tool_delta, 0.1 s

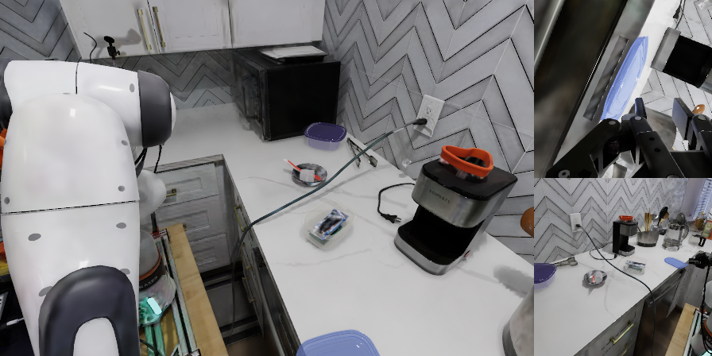R 40 529 154, 76 29 59, 0 -90 44, 32. Camera 583, -1 58 82, 100 2 0

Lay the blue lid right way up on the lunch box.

R499475486491453533499
